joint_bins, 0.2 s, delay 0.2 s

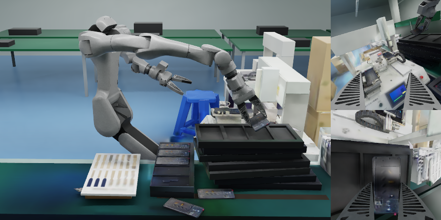R joints 15 -11 -124 -37 29 -1 47, 821 -117 304, 52 12 -85, 79 30 53, 70. L joints 167 43 -23 -165 -26 18 33, 367 255 307, 94 -1 -35, -11 -96 -27, 119. Camera 948 -1736 922, -32 88 -34, 94 34 0

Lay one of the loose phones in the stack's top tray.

124 129 128 130 127 128 125 127 128 128 128 128 128 128 128 253
